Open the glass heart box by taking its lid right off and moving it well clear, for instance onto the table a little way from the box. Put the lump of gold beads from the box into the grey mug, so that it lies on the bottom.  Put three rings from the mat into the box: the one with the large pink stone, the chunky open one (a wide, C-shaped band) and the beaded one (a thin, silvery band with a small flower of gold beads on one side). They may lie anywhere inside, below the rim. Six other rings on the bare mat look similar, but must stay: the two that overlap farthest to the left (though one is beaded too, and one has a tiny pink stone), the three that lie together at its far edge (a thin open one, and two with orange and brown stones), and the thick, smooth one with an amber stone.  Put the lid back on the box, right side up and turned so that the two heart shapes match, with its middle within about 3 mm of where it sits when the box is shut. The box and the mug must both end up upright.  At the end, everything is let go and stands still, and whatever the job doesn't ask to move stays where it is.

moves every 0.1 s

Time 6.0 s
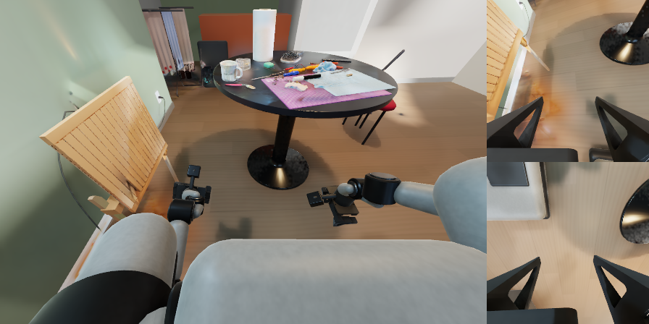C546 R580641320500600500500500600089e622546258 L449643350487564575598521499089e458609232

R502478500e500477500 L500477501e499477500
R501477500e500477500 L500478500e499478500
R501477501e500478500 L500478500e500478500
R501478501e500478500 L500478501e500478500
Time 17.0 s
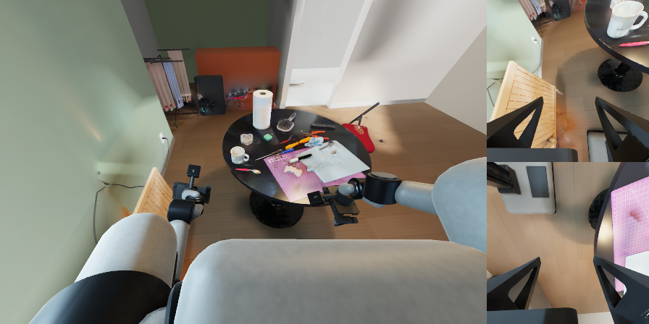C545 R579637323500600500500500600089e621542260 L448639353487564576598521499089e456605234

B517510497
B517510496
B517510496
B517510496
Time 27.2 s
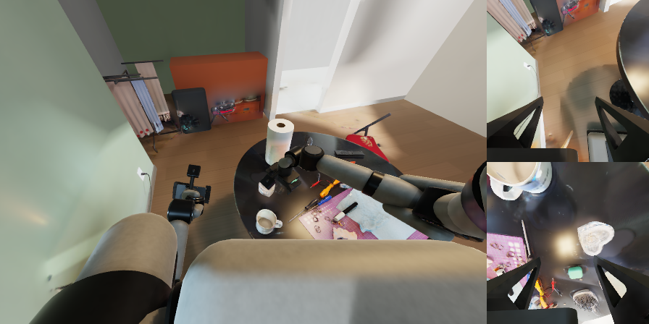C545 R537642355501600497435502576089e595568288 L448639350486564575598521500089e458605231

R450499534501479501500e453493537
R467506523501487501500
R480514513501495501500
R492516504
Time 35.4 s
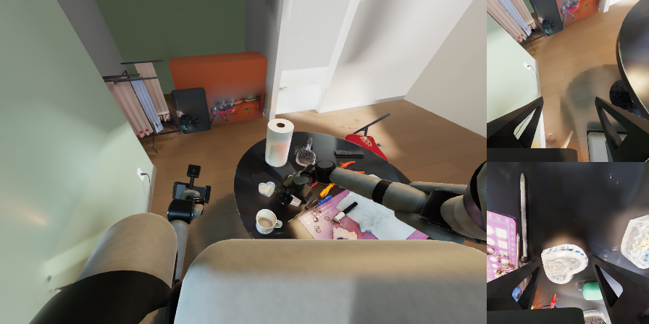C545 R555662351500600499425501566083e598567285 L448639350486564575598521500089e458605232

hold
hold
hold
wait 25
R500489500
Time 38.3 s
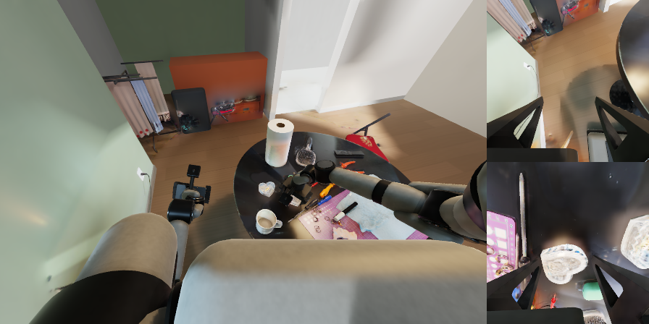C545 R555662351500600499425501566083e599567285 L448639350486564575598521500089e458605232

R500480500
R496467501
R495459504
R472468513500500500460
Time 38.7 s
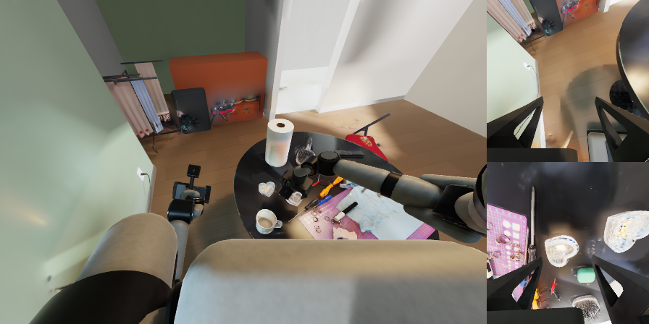C545 R553650353501600499426501567076e600563286 L448639350486564575598521500089e458605232

R451481521500500500460
R435489524500499502460
R436490524500499502475
R458501517501500501491
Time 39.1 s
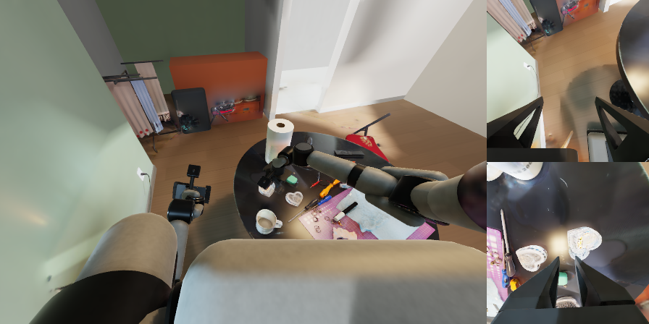C545 R532647360500600498425502566024e587567293 L448639350486564575598521500089e458605231

R474509513
R490513505
R496511500
R497507500
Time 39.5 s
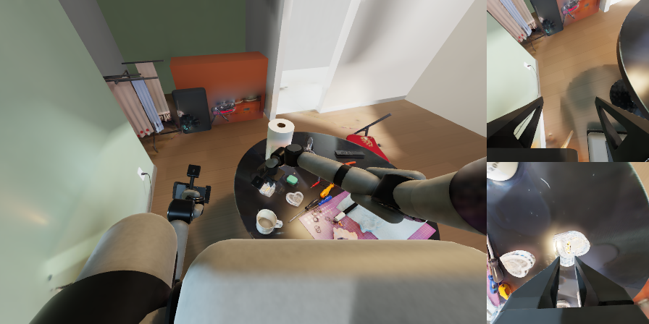C545 R529651363501600499426501567024e581569296 L448639350486564575598521500089e458605232

R497507501
R497503501
R497500501
R497498501
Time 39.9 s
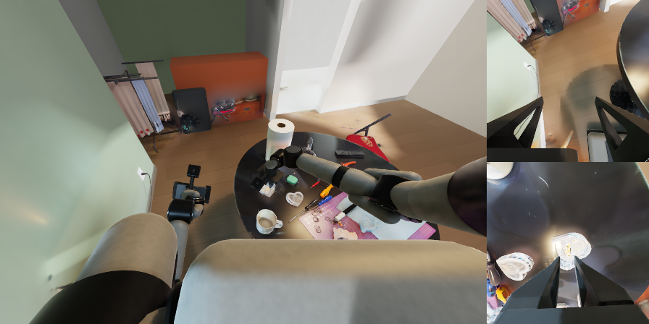C545 R528653363501600499426502567024e580570296 L448639350486564575598521500089e458605232

R498498501
R498498501
R498498501
R499498501
hold
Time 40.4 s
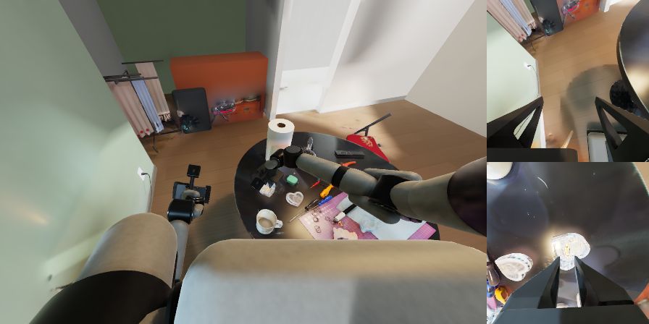C545 R528653363500600499426501567024e580570296 L448639350486564575598521500089e458605232

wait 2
R500506500
R500513500
R500516499
R498515498
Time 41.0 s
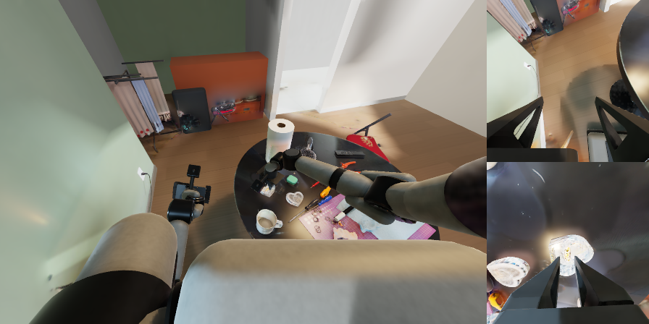C545 R528658363500600500426501567024e578571296 L448639350486564575598521500089e458605232

R498511500
R498509500
R498505499
R499501499
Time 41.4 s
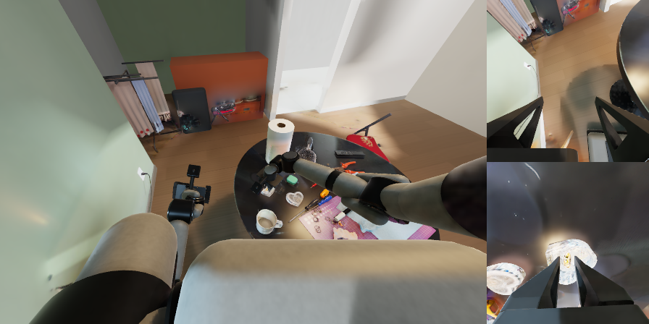C545 R528661363500600500426500567024e576572296 L448639350486564575598521500089e458605232

R499500500499500500484
R499499500500500500484
R500499500500501500494
hold
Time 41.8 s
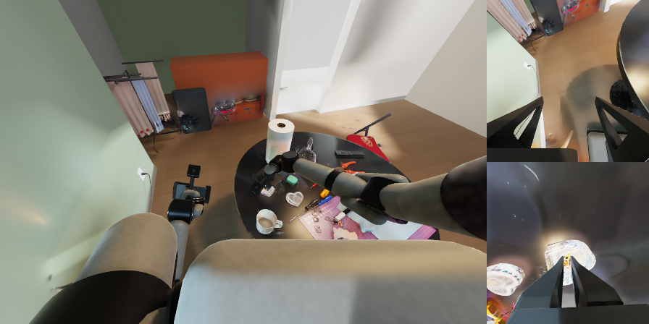C545 R528661363500600499426500567012e576573296 L448639350486564575598521500089e458605232

hold
hold
R501500499500500500505
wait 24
R501495501
R502492502
R503486501
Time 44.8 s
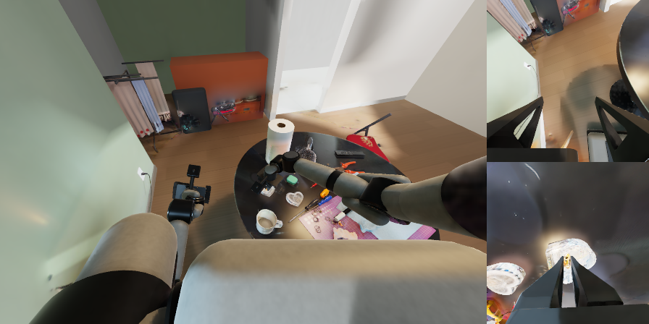C545 R528660363499600500426500567012e577572296 L448639350486564575598521500089e458605232

R502482500
R501471501
R500464500
R498457486500496499500
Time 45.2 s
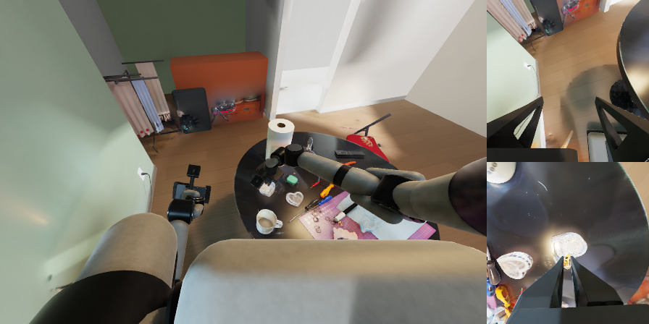C545 R527648362498600500425499566012e583569295 L448639350486564575598521500089e458605232

R497455472500493498500
R497474452499487498500
R498491441499484498500
R497501434498483498500e525482485
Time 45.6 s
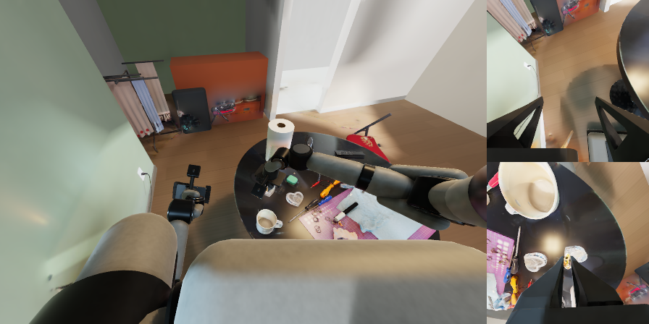C545 R523639342500600499413500550012e594563290 L448639350486564575598521500089e458605232

R495502434499483499500e521482487
R497498450501485499500
R497495464502488500500
R499502478501493500500
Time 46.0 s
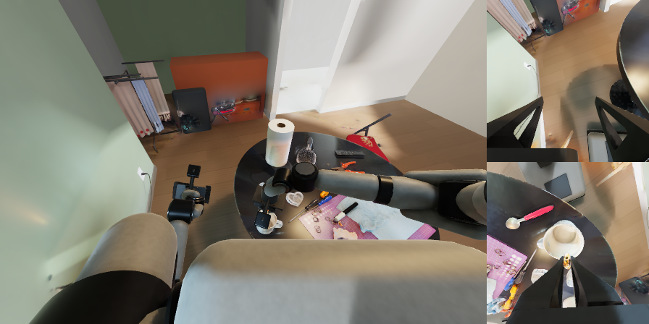C545 R521639322500600498405500532012e600559286 L448639350486564575598521500089e458605232

R500509485500496499500
R500506496
R500503497
hold
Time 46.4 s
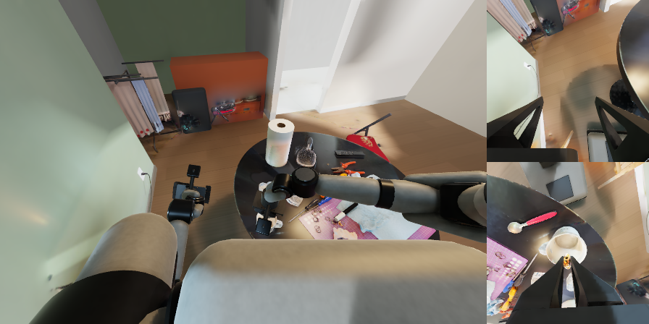C545 R521641320500600499405501530012e600560285 L448639350486564575598521500089e458605231

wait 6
R500506500
R501512500
R500518498
R499521497
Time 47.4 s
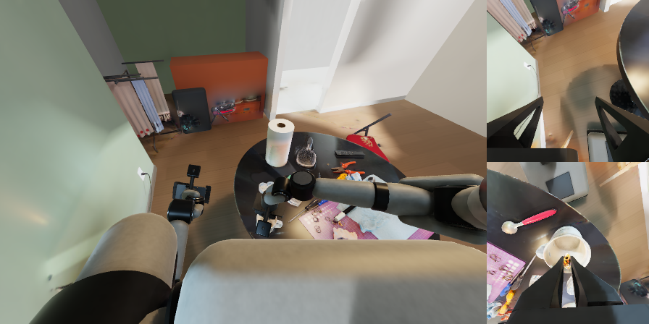C545 R522647320501600500405501531012e599562285 L448639350486564575598521500089e458605232

R498522497
R498521498
R498516497
R498512498
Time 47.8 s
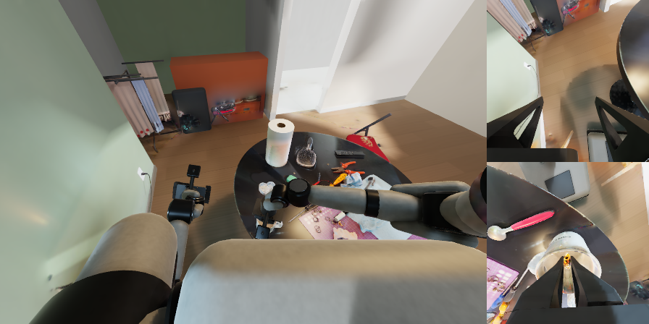C545 R522655320501600499405501531012e597566285 L448639350486564575598521500089e458605232

R498506499500499501514
R498501499500499501506
R499498499
R499498499
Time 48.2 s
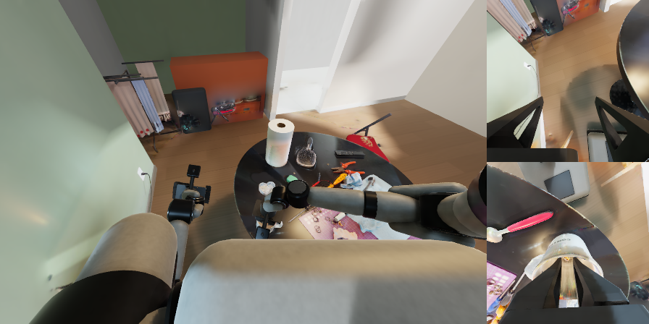C545 R522656320501600499405501530018e596567285 L448639350486564575598521500089e458605232

hold
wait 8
R500491500
R500483500
R501475500
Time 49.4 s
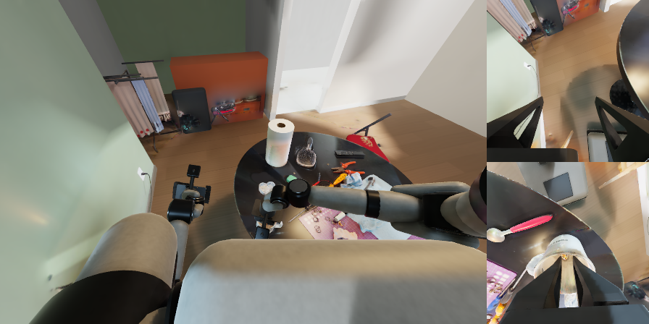C545 R520652319499600499404499529018e598565284 L448639350486564575598521500089e458605231

R504470502
R521470505
R539473507
R559485511500502498520
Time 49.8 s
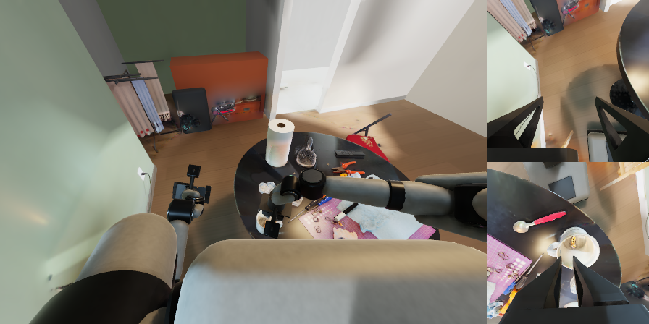C545 R529642319499600498404500528022e604556282 L448639350486564575598521500089e458605232

R567495514501502499520
R570503511500502499512
R570507510
R569509512
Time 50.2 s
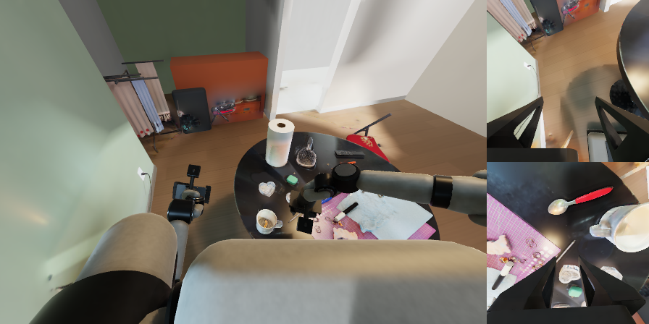C545 R555644322499600498404499528037e613546276 L448639350486564575598521500089e458605232

R566509512
R554512510
R542515508
R521521503
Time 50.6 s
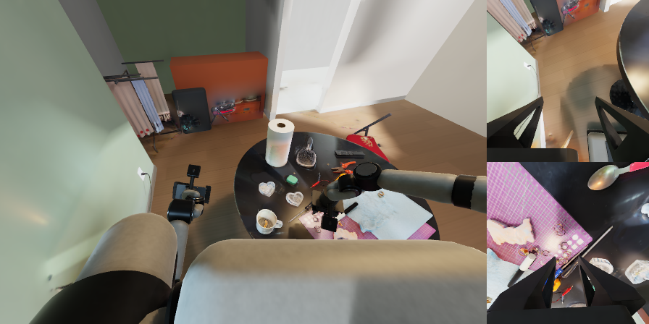C545 R575650325500600499404501530037e615543273 L448639350486564575598521500089e458605232

R508525502
R497518503
R497510503
R500506506
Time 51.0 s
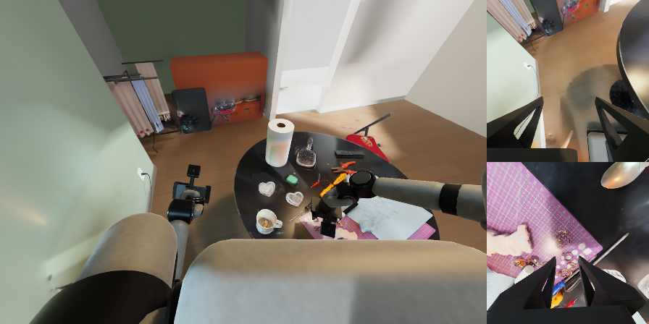C545 R575657324500600497404501529037e614548274 L448639350486564575598521500089e458605232

R501505506
R500502506
R500500503
R501499505
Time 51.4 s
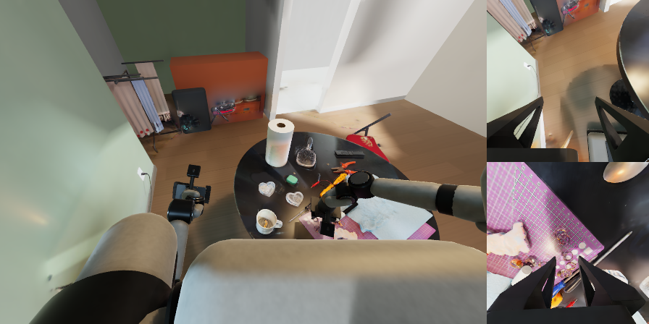C545 R575659325500600498404500529037e613549274 L448639350486564575598521500089e458605232

R501498505
R501498505
R501498504
R501498504
R500499502
R500499502
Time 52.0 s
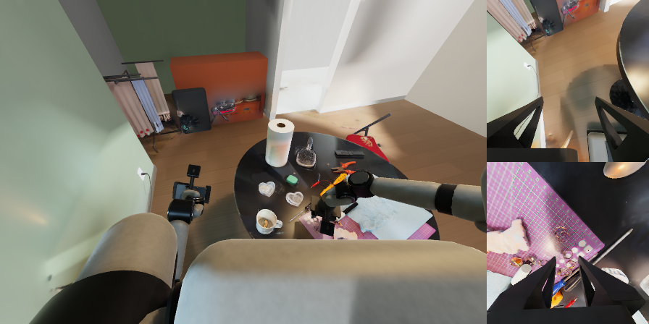C545 R575659326500600499404500530037e613549274 L448639350486564575598521500089e458605232

hold
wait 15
R500501500
R500504500
R500505500
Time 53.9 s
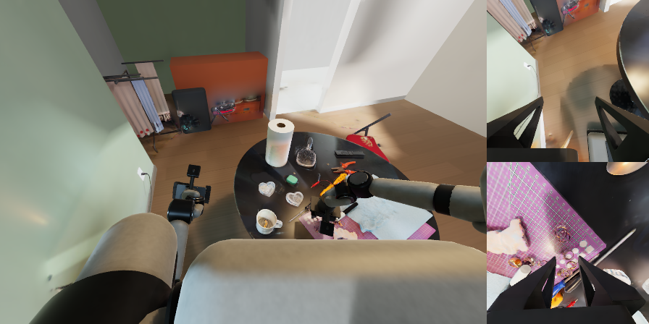C545 R576660326500600499405501530037e613550274 L448639350486564575598521500089e458605232

R499505500
R499505501
R499504501
R499502500
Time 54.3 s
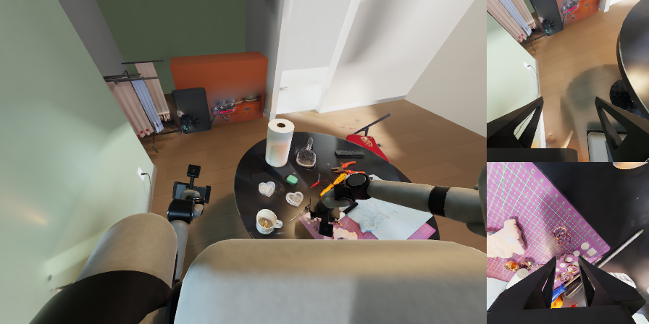C545 R576662326500600499405501530037e612552275 L448639350486564575598521500089e458605232

hold
R499500500
hold
R499500500
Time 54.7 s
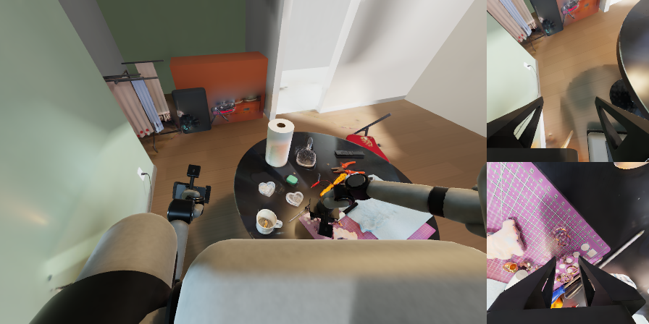C545 R576663326500600499405501530037e612552275 L448639350486564575598521500089e458605232

R499500500
R499500500
R499501500
R500500500
hold
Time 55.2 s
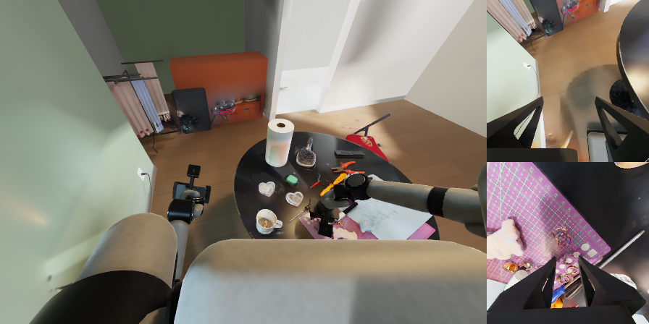C545 R576663326500600499404500530037e612552275 L448639350486564575598521500089e458605232

R500499499
R500498499
R500497498
R500497498
R501497498
R501498499
R501498499
R500498498500500500477
R500498498500500500477
R500498500500500500488
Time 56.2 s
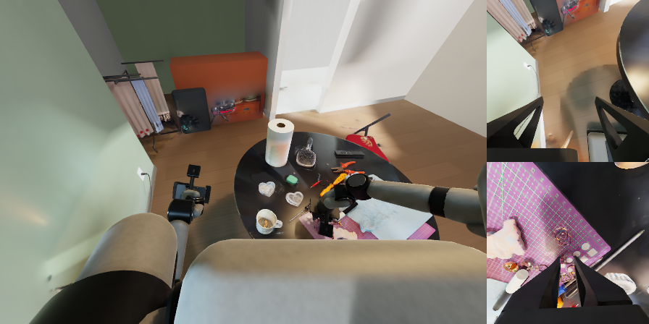C545 R576662326500600499405500530022e612552275 L448639350486564575598521500089e458605232

R500499500500500500493
R500499499500500500493
R500499499500500500493
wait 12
R501493501
R503487502
R501472501
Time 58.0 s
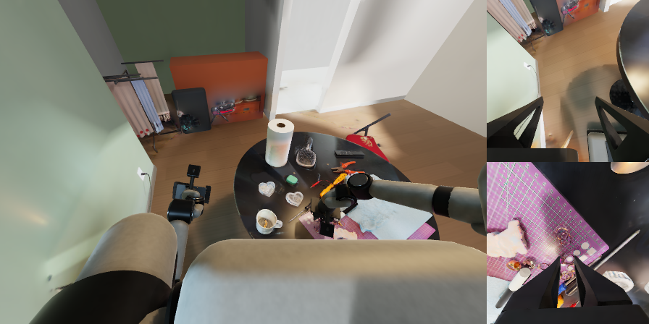C545 R576659326499600499405500530022e613550274 L448639350486564575598521500089e458605232

R498460503
R477464518500505499490
R460474532500509499490
R440485541501510501490
